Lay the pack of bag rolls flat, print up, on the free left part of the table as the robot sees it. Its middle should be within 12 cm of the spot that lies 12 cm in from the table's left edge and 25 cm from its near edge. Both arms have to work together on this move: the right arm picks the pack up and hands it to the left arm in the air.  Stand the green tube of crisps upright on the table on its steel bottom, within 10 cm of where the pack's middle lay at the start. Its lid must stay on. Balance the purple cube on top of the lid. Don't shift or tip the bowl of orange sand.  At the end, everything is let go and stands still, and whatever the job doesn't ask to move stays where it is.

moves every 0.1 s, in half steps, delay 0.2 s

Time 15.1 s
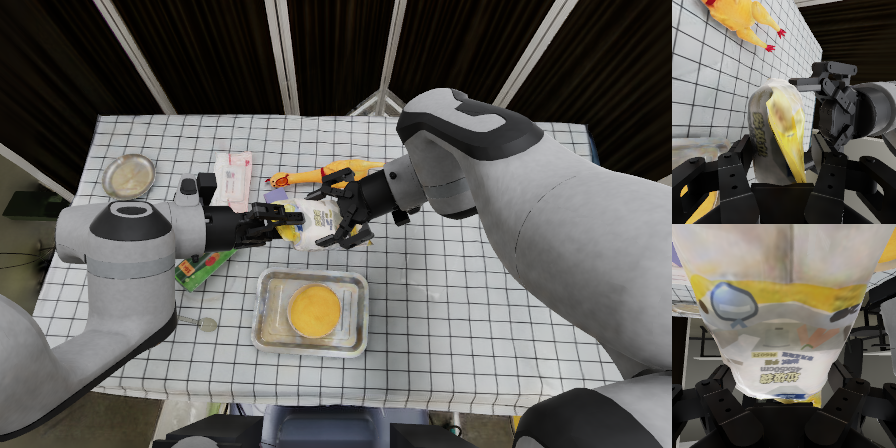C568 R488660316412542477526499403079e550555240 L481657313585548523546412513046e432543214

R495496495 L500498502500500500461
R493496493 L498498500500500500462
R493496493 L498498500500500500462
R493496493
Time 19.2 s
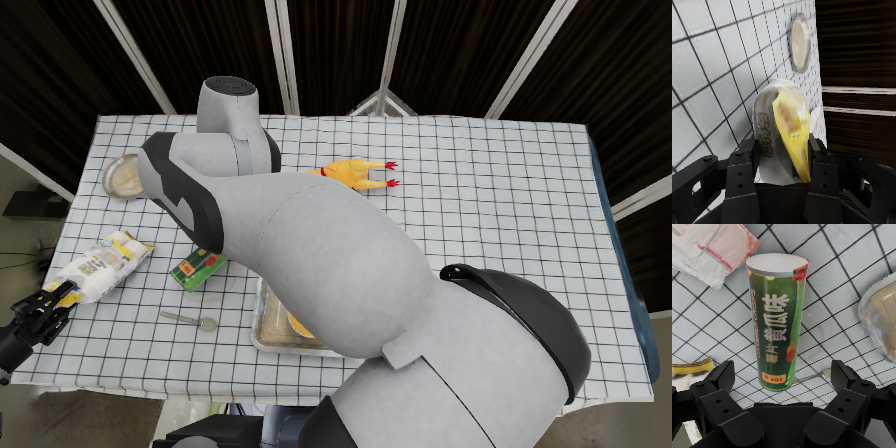C568 R438680319472591469575500434085e518574248 L367689288538542583519409537038e402558239

R507512527505504495500 L510516497
R502508514 L510516497
R499504506 L510516497
L510514497
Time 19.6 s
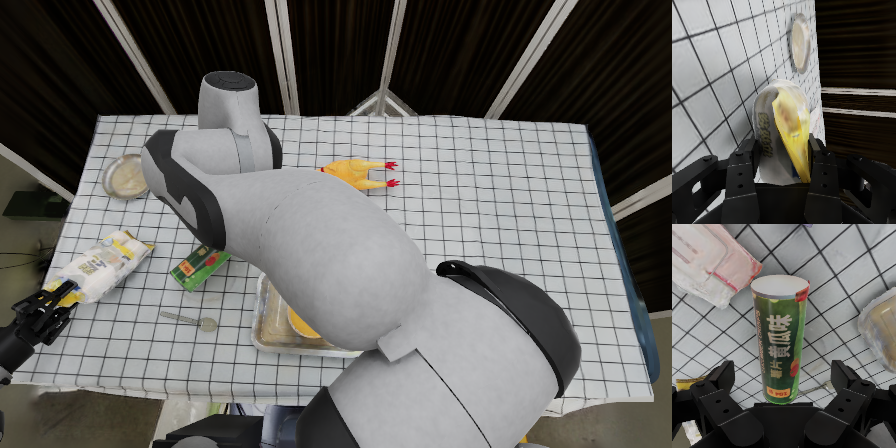C568 R440682324475593472574499432085e517575250 L367689289538541583519409537038e401558239

R498496500 L510514497
R498496498 L510514497
R500496498 L510514497
L510514497
R500498496 L510514497
R500498496 L510514497
R500498496 L510514497
R500498496 L510514497
R502498496 L510514497
R502498496 L510514497
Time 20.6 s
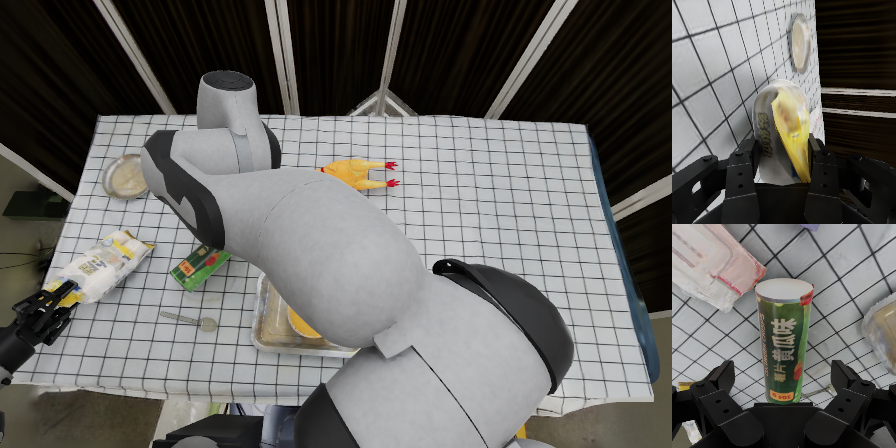C568 R440682324475593473574500432085e517576250 L367689289538541583518409537038e401558239

R504498496 L510514497
R503506494 L510518497496502500540
R499516492 L509522495496502500540
R494540485 L507532491496502498540
R486562480 L505534491500500498538
R479586475 L499528494504500498525
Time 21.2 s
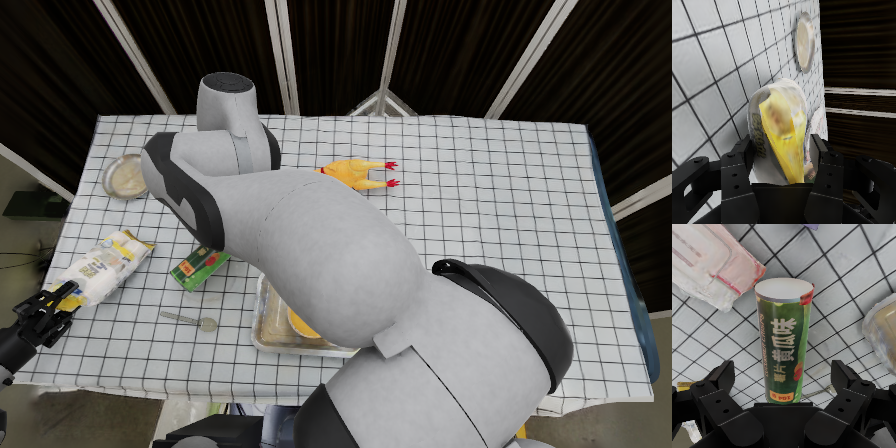C568 R439683324475593473573500432085e517577250 L367691288538543582519410539053e401559240

R473606475 L496518496506500499513
R472608479 L496502500508500497500
R472602483 L496488504508498497500
R477580489 L494478501508498497500
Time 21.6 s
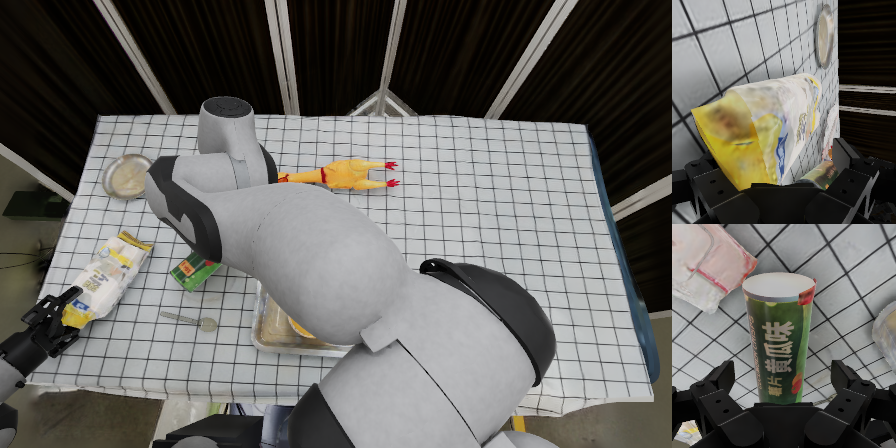C568 R437693320476593473573499432085e515579251 L368699286538546580519411542085e398563245

R479560493 L492478499508498499500
R484536502 L487476486508498499500
R485520506 L483476474508498499500
R487510509 L475474455508500499500
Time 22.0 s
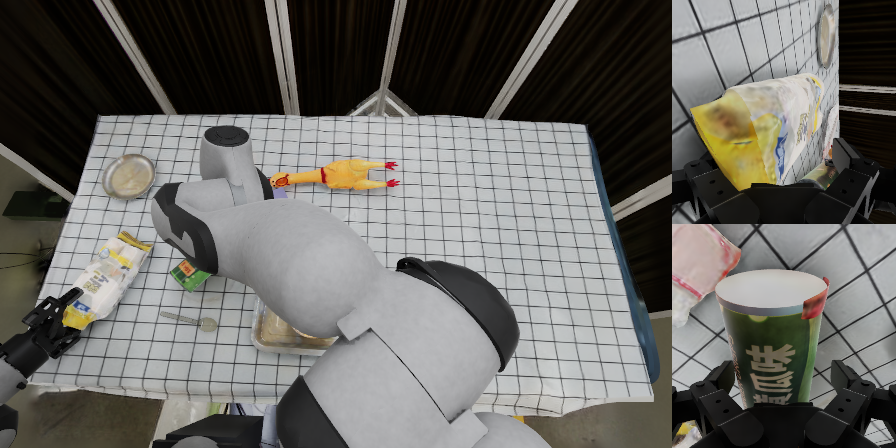C568 R435705316477593473573498432085e512584252 L367700285538545581519411541085e397564246

R487508509 L469472438506500499500
R487508509 L467468420506502497500
R487510509 L466466411506504497500
R489510507498500504460 L470460414506506497500
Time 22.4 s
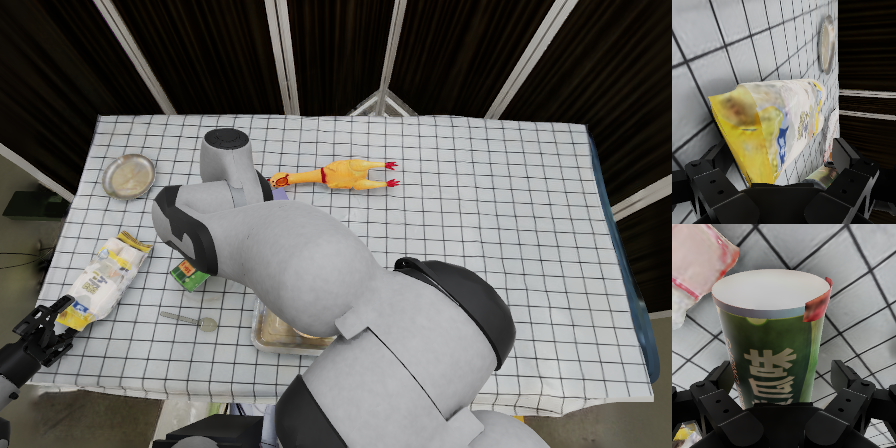C568 R435705317477593473573499432085e512585253 L363699280536545582518411541085e394565244

R492510503498500504460 L475456421506506497500
R496506502498498502460 L489434442504508496500
R500500500500498502460 L501414460504508496500
R500486500500498500460 L527390493502508500500
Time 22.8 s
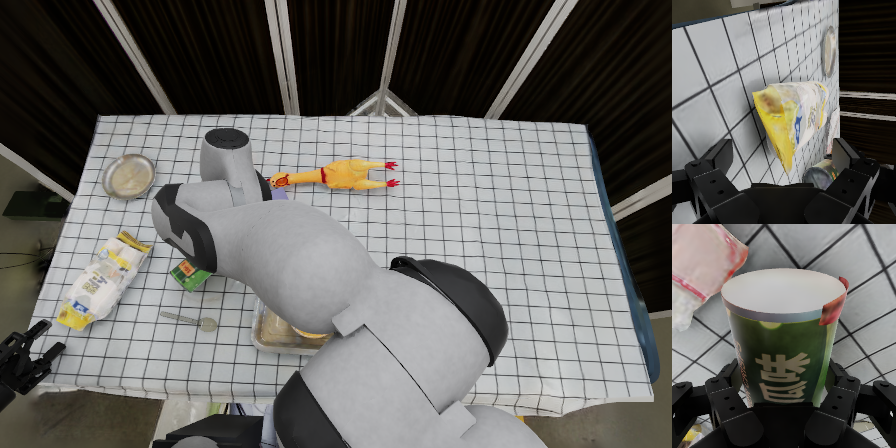C568 R434707317475593473573499432067e511586253 L357697268535545582519411541085e391565240

R502472500500498500460 L550370522500508504500
R502434498500500500460 L585378552493508509500
R504398496 L616392572490508515500
R525362489494516499490 L644418581490508517500
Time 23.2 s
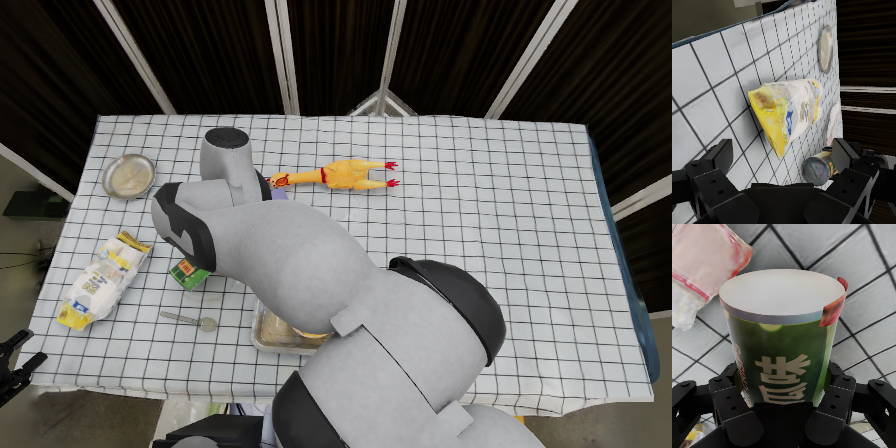C568 R433706318475593473573500432064e511586253 L355690265536550579524413544085e395559234

R549336480490530497490 L656440581492510515500
R591346464480560496490 L658456575490512515500
R627368448470582495490 L651468572490512517500
R663408433461602493490 L640474575488512517500
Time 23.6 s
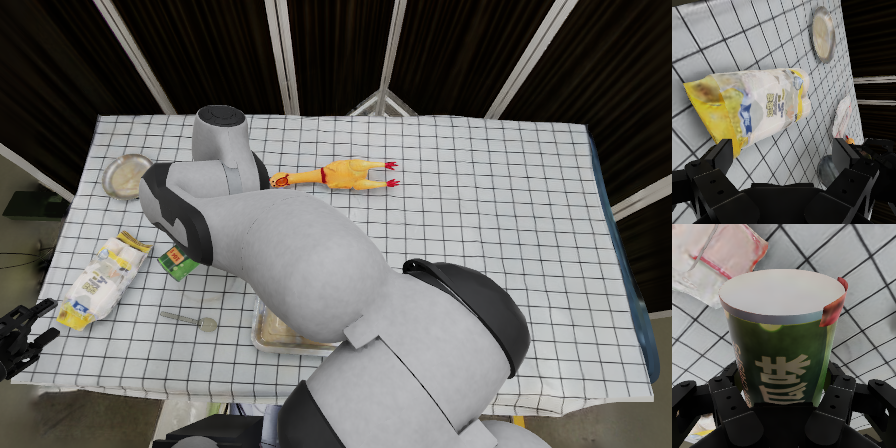C568 R433692320472592474568500427064e514580250 L368683277532562572537422551085e412546217

R682440423455612493490 L634480576486512518500
R689462419449618492490 L630484574484512518500
R685470417446618494490 L626486573484512518500
R679472416440616493490 L625486571484512516500
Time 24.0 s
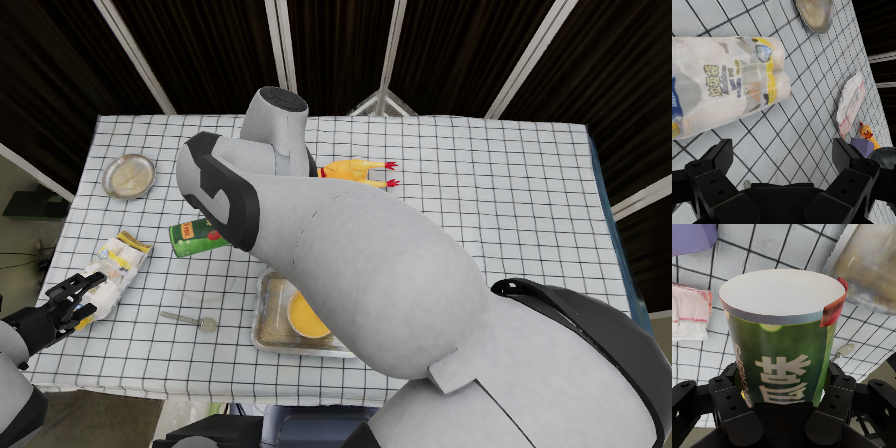C568 R451679318459587473526483405064e525565243 L386682289529572563550433555085e420543208

R673468418438614495490 L619486570484512516500
R667466417432612496490 L610486573482510518500
R663462416430610498490 L602490576482510518500
R661460414423606501490 L600498578480510520500
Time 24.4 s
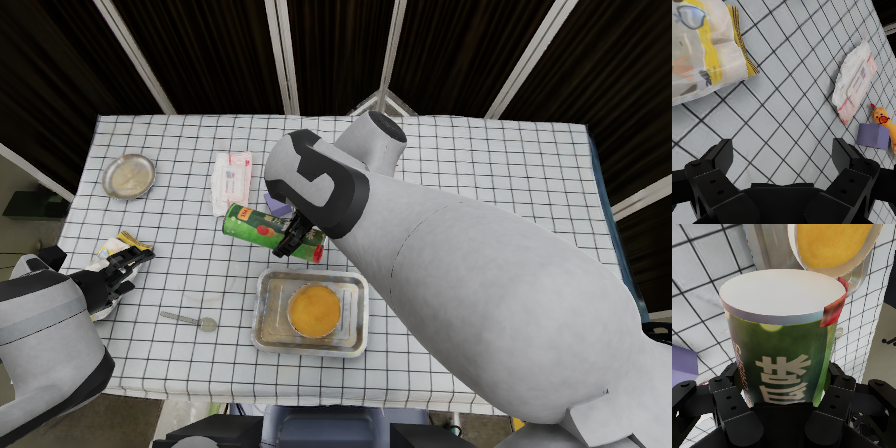C568 R476678312446581476470455416064e537555236 L404683301525582552562445557085e425543211

R657460414419602505490 L595504580476514519500
R653460413415598506490 L591508579473514521500
R649462417412596508490 L589508583475514521500
R644462418408594509490 L587506583478514520500
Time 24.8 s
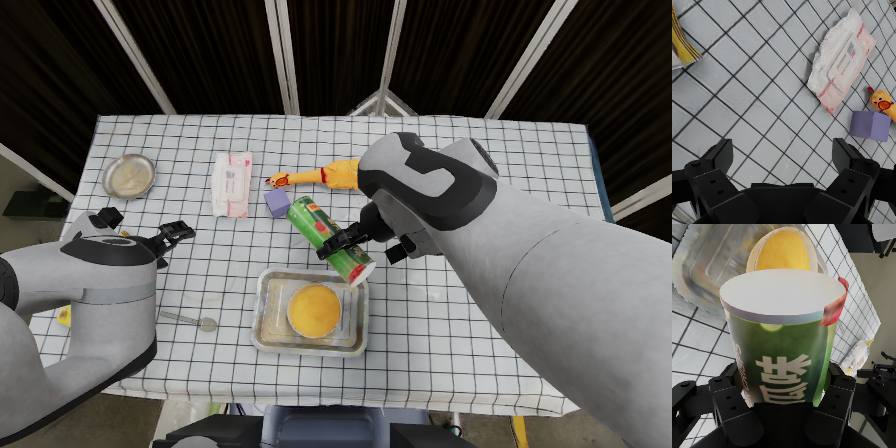C568 R501675306435573480436432464064e548550230 L421682312520589541571458557085e431544218

R640464420404590509490 L585504582478514520500
R636464419400586510490 L585500582478514518500
R636466419398580512490 L587498583476514517500
R637468417394574512490 L585496584476514517500
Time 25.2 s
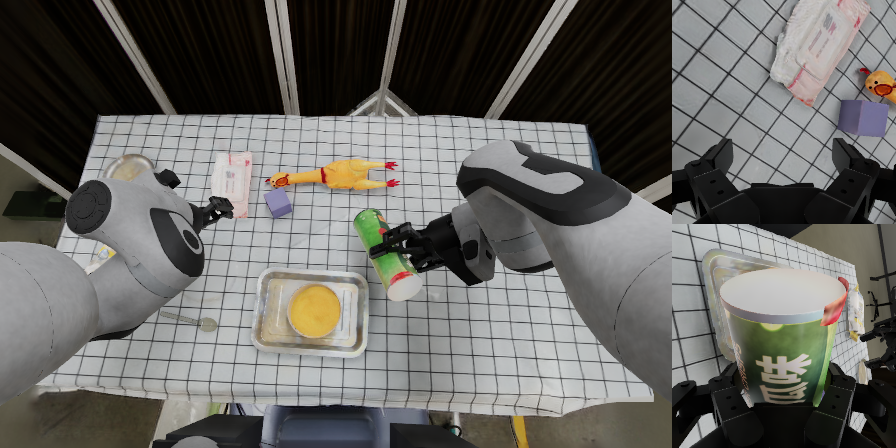C568 R525672300423562485437428529064e557548227 L437684323514596526580474555085e436546228

R639472418390568513490 L583496586476514519500
R632488421389560515490 L575494585478514518500
R625502426391554515490 L567494582480514518500
R600526439408538513490 L550492572482510516500
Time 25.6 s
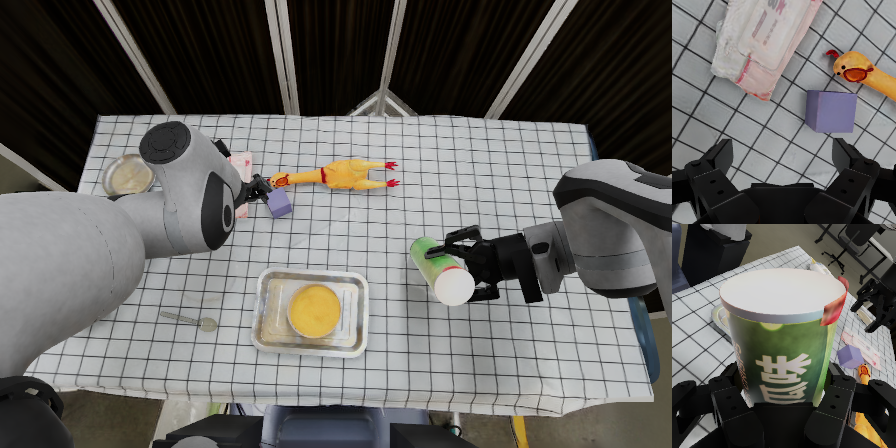C568 R548667293413549493466453581064e565548227 L453686334509599512586486549085e441551238

R575544448422526513490 L535490564486508516500
R537554458446510510490 L514486550490504515500
R510556465463500506490 L500480536494502513500
R493542471475496505490 L485474524499500510500
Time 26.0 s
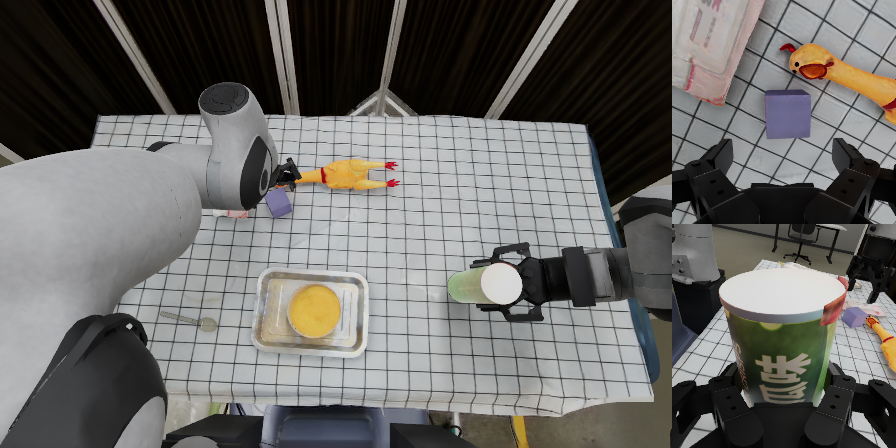C568 R565669288409540498492487599064e570552234 L465688343505600501590495544085e447557247

R484524478483494506490 L478470516501498508500
R482504482487496507490 L475466509501498508500
R484494484491498507490 L473466505501496508500
R486488482491500507490 L473466507503496508500
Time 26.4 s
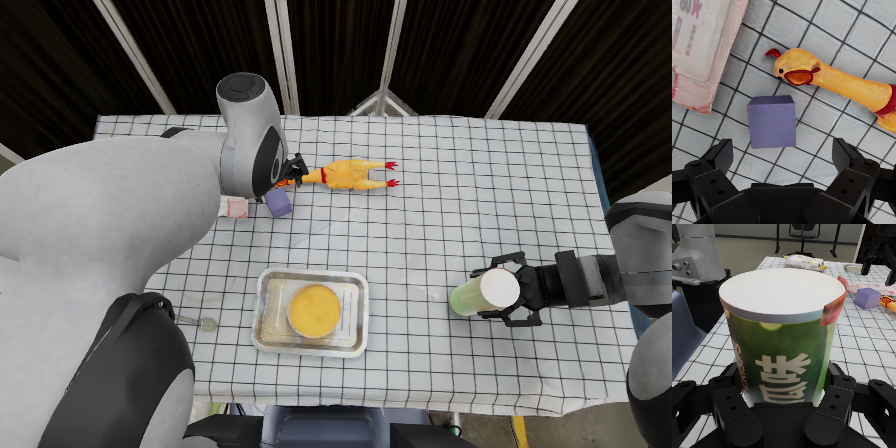C568 R567677286409540494492497600064e571557242 L468690346504600499591497542085e449560251

R484488482491500507490 L473466507503496508500
R484488480491500507490 L477468505503498506500
R484488480491500507490 L486472498
R486490482491500505490 L495478493
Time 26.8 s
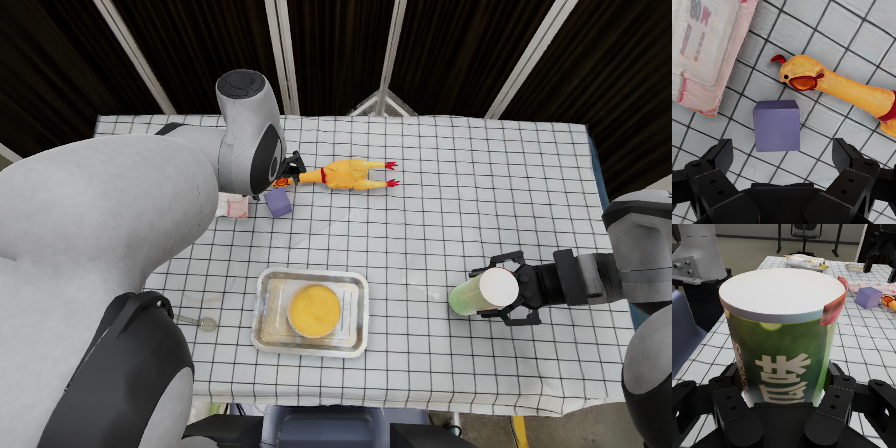C568 R567678286409540493491497600064e571557243 L466688347501600499590499543085e449560250

R490494483494500503490 L499488492
R494496485 L501498490
R497498488 L501506490
R499496490 L501508490
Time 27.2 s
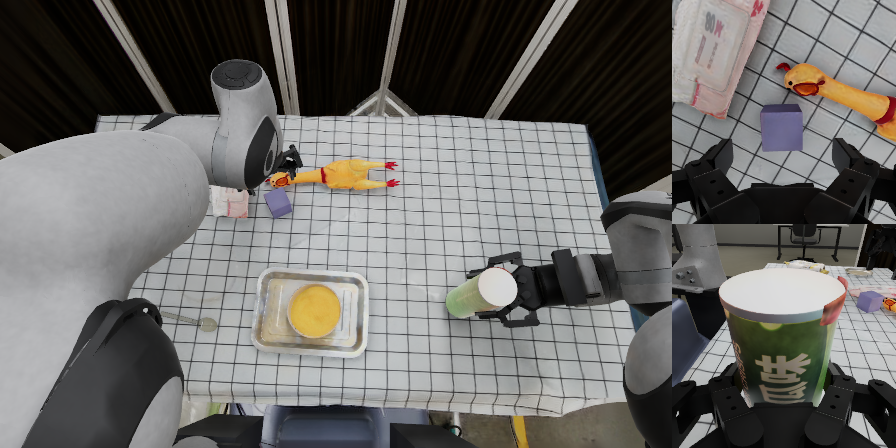C568 R565677286408537493492500600064e571557243 L464684348500600500590500543085e448558249

R501496494 L501506494
R500494496
R500494498
R500494500 L500498504
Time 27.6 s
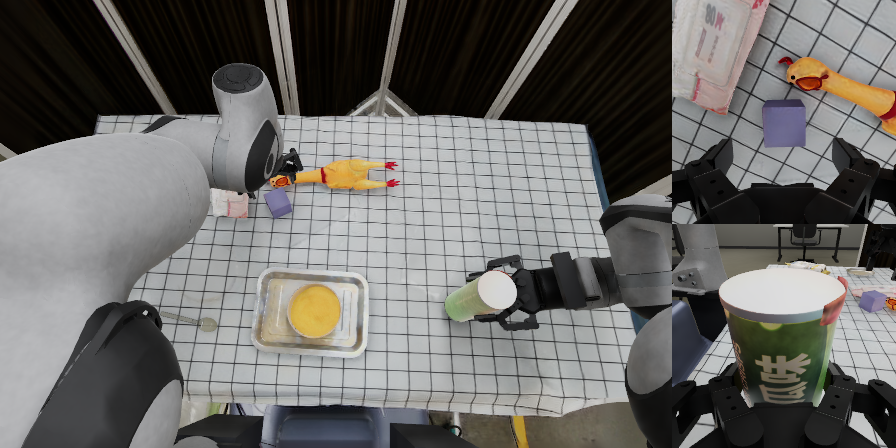C568 R565677284407537492492501600064e571557243 L464686346500600499590501543085e448558249

R500494502 L500498504
R500496502
hold
hold
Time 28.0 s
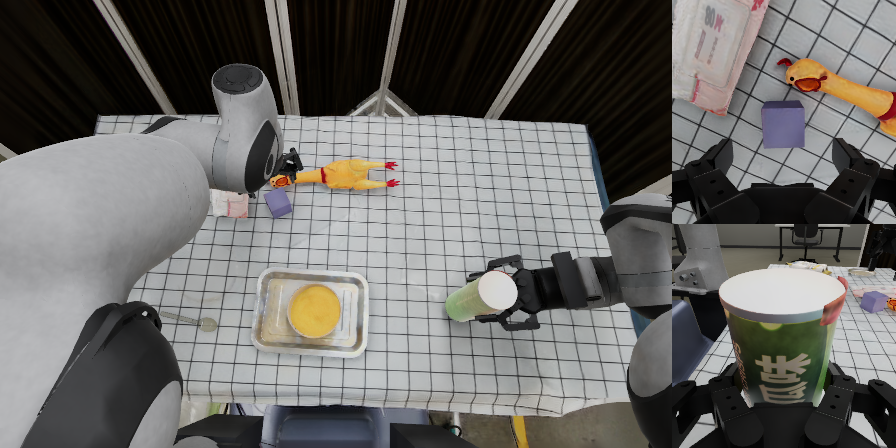C568 R565677284408537492491500600064e571557243 L465685346500600500590500543085e448558249

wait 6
R500506500 L500508500
R500508500 L500516500
R500516500504500500490 L502540498
R500524500 L502562498498498500500
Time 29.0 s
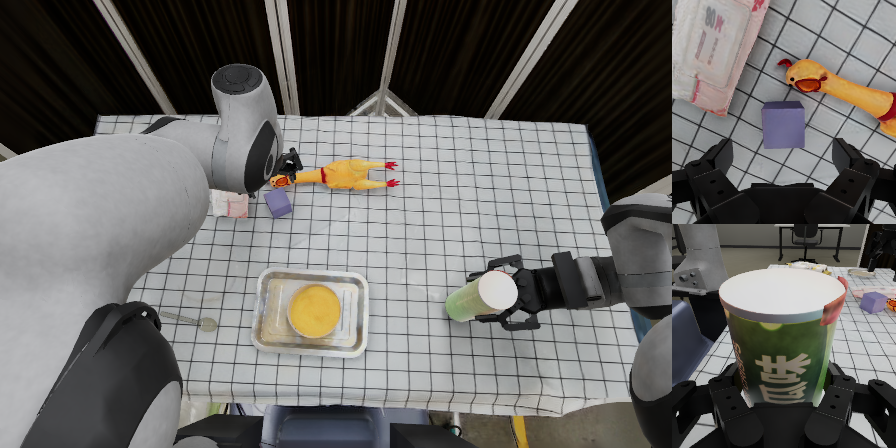C568 R565676284408537492491500600064e571557242 L464685346500600500590500543085e448558249

R502532502506500501490 L506586501
R502538502508500501490 L510602503498496500500
R502538502510500501490 L513600506
R502538504508500503490 L515590508498494496500
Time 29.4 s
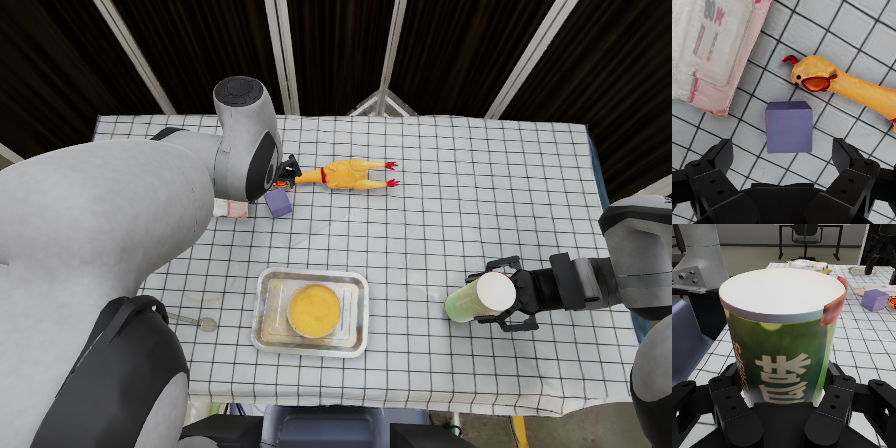C568 R565677284408538492491500600064e571557242 L463691345499600500590501543085e449560250

R501534506508500503490 L515568508498494496500
R503530508506502503490 L515548512499494494500
R503526510506502503490 L514528514499494494500
R503522512506502503490 L514518516499494494500
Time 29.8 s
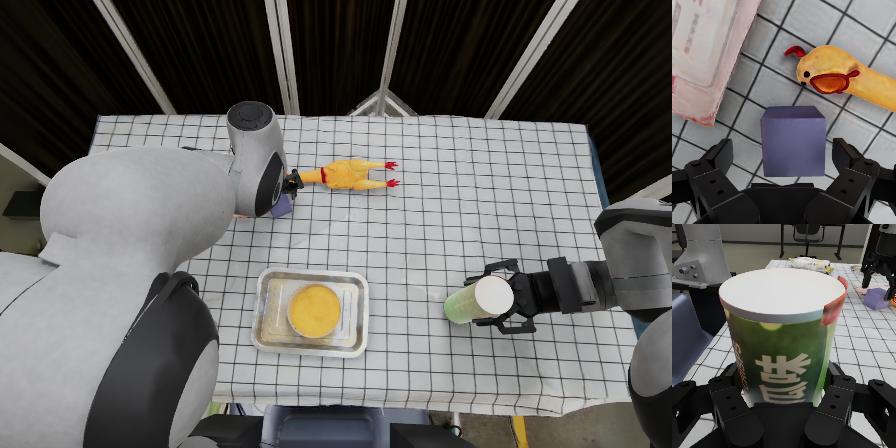C568 R565680283408538492490499600064e572557243 L463703344497600500590502544085e452564255

R503522512506502503521 L514512516499496494500
R503522512506502503521 L514512516499496494500
R503520512504502502521 L514512516499496494460
R503516510502502502515 L514514516499496494460
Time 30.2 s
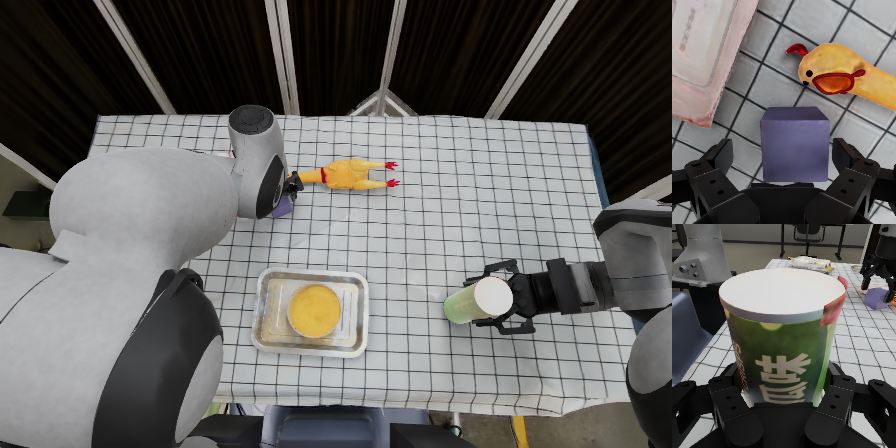C568 R565680283408538492490498600067e572558244 L463704344497600500590503544085e452565256

R507510507 L512514516499496494460
R507502505 L509514511498500496460
R518492502 L503510508498500498460
R526482501 L500508502498502500460
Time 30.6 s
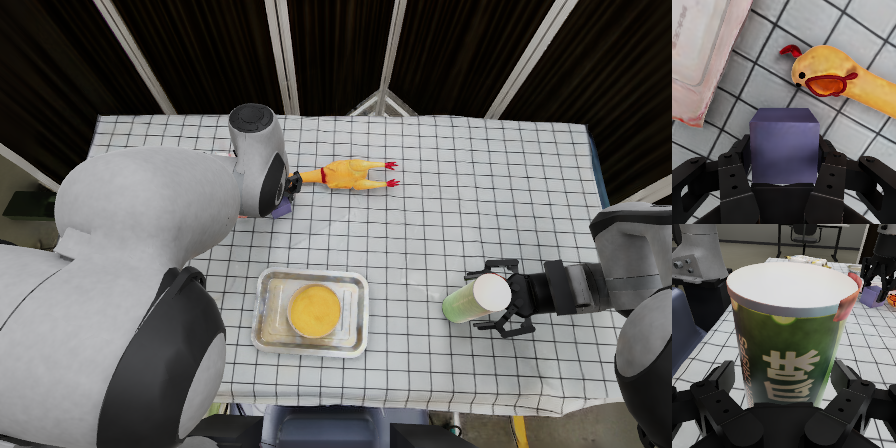C568 R565683284408538494492496600085e572560246 L465704345499600500589500546046e452566257

R542472501 L498496498498502500460
R557466499 L498484498498502500460
R577460497 L498446496
R591456493498494502500 L500410496
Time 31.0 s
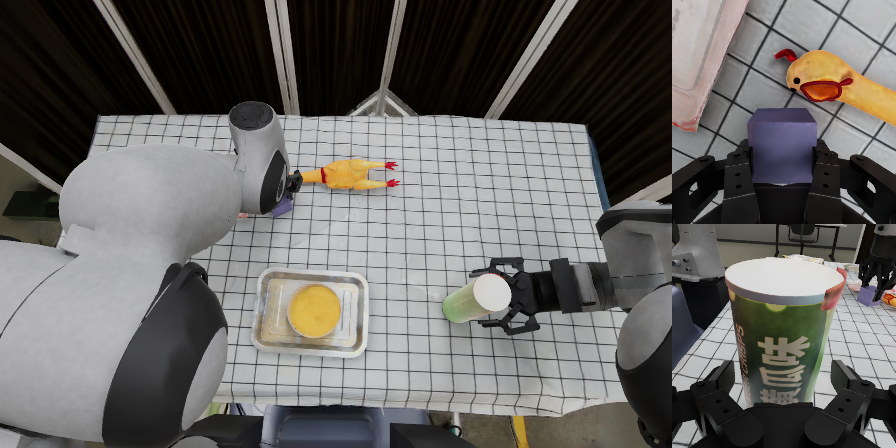C568 R568682285408538495493495600085e573560247 L465705346500600500588500547041e452566258

R605448484500496500500 L516360482
R613444477504498498500 L532318468
R613438461513506495500 L566294437
R609432446523510495500 L595288412
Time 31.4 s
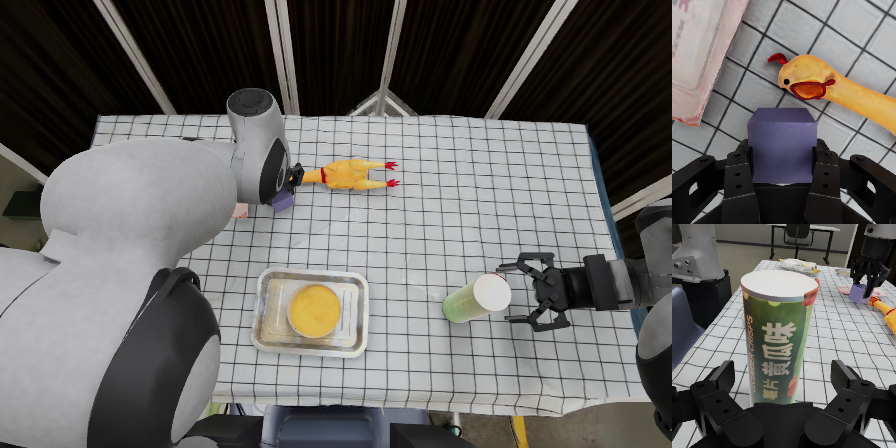C568 R581677287407537498495493600085e578561246 L468697347502600499589499546041e451564254

R600426433529516493500 L618320389503500506490
R591416426535518492500 L628356372503498508490
R573414430533518492500 L626406366503498508490
R556414434531516492500 L622440367503498510490
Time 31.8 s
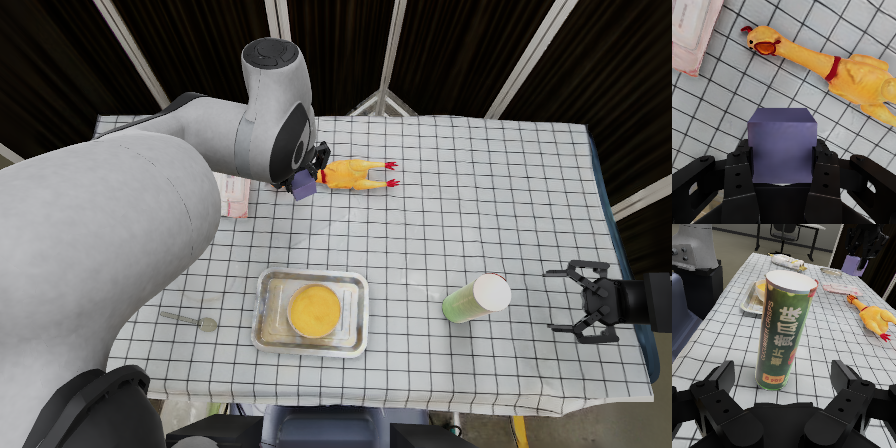C568 R599671282409539510503481598085e583560241 L485668340504600499589497545041e450553240

R531428445525512493500 L617460375503498510490
R514440453519508494500 L615466381503498510490
R496456465510502497500 L612464386505496511490
R485470472506498499500 L612460390507496511490
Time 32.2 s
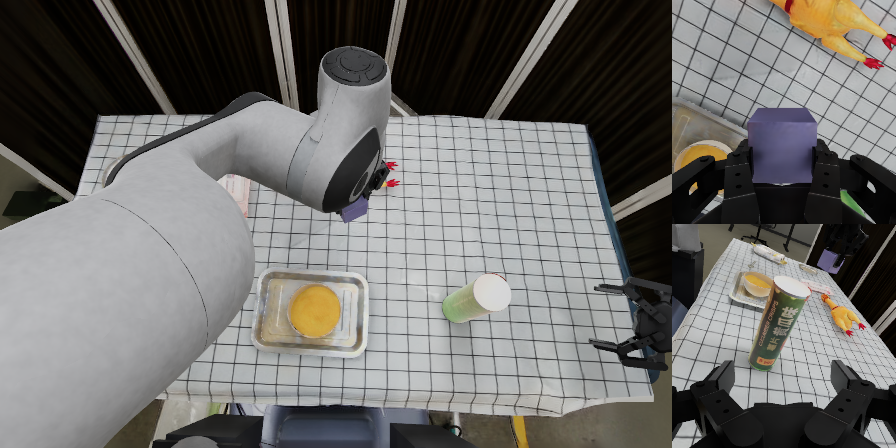C568 R612662275413541526512465593085e586556233 L510659323504600497590497544041e451549230

R481478476 L615452395507496509490
R478482477 L616448401507496509490
R478482477 L618448405507496509490
R478482477 L619452411509496509490
